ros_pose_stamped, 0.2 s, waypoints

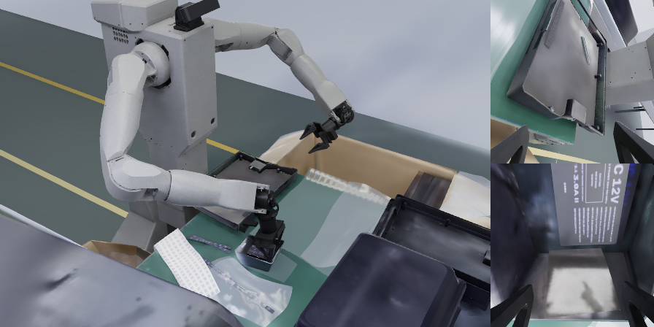R 578 -212 64, 18 3 -98, -16 99 0, 72. L 412 332 137, -40 -83 -40, -56 -13 82, 70. Camera 1219 -1352 1309, -45 69 -56, 83 55 0
right_pose: {position: {x: 0.5785, y: -0.2122, z: 0.0640}, orientation: {x: -0.080, y: 0.992, z: 0.009, w: 0.092}}
right_gripper: {position: 0.0724}
left_pose: {position: {x: 0.4119, y: 0.3323, z: 0.1373}, orientation: {x: 0.752, y: -0.367, z: 0.004, w: 0.547}}
left_gripper: {position: 0.0705}

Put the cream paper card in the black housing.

right_pose: {position: {x: 0.5780, y: -0.2099, z: 0.0402}, orientation: {x: -0.082, y: 0.993, z: 0.009, w: 0.088}}
right_gripper: {position: 0.0735}
left_pose: {position: {x: 0.4120, y: 0.3325, z: 0.1372}, orientation: {x: 0.753, y: -0.367, z: 0.004, w: 0.547}}
left_gripper: {position: 0.0718}
